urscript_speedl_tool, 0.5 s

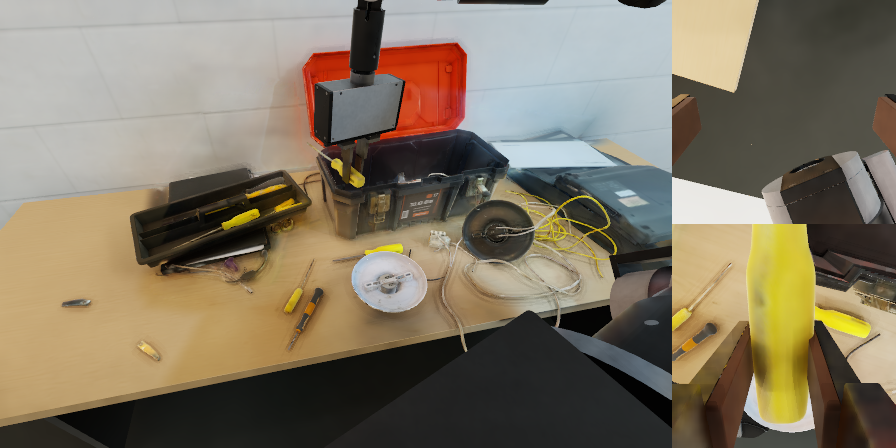R 30 331 505, -6 100 -2, 85 6 53, 19. L -612 261 76, -1 100 -1, 50 0 -86, 74. Base. Head -30 42. Camera 539, 0 67 74, 100 0 0

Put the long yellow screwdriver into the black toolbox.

speedl(in_tool([0.073, 0.153, -0.001, 0.01, -0.03, -0.64]), a=5) # right
rq_move(254) # right
speedl(in_tool([0.000, 0.000, 0.000, 0.00, 0.00, 0.00]), a=5) # left
rq_move(0) # left
set_base([0.000, 0.000, 0.000])
set_head([0.00, 0.00])
